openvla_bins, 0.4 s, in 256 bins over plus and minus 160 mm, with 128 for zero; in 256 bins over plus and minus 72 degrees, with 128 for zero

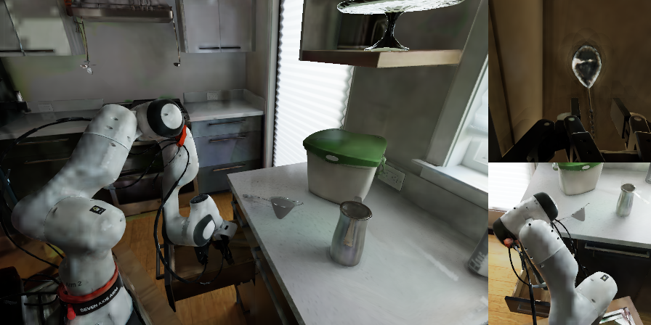R -57 419 1010, 30 85 44, -38 -31 87, 37. Camera 546, -1 -90 -44

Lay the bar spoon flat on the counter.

128 132 130 128 128 128 106
